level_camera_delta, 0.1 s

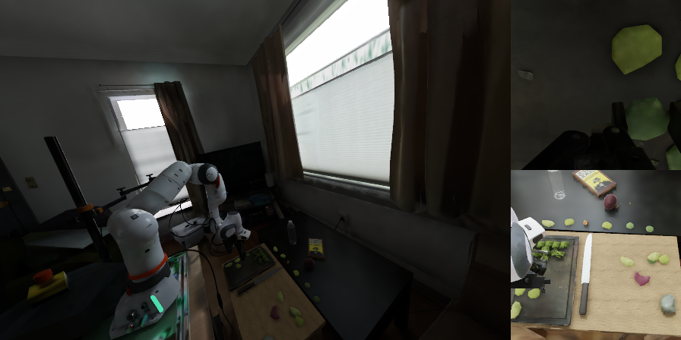R -241 792 836, -3 100 -2, -46 0 89, 30. Camera 885, -4 22 97, 98 18 0

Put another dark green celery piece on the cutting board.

R512537501501504496470
